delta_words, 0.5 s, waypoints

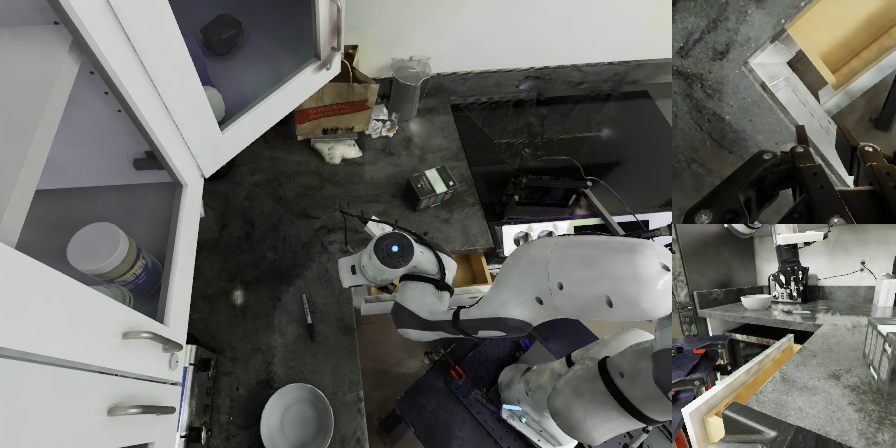R 86 929 311, -6 98 18, 82 15 -56, 28. Camera 1031, 0 89 46, 100 0 0

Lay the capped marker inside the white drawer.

R left 141 down 18 near 47 tipnear 8 ccw 42 tipright 7 open 14
